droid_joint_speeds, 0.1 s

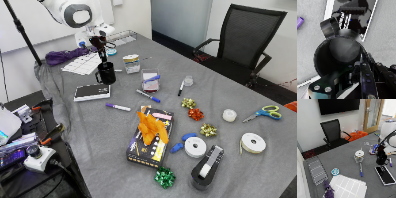R joints 0 13 7 -132 -4 145 23, 521 70 149, 0 0 -100, 24 97 0, 5. Camera 268 -735 604, 40 63 -67, 81 -58 -5

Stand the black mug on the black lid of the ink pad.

[0.16, -0.10, 0.14, -0.34, -0.06, 0.18, 0.35, 1.00]
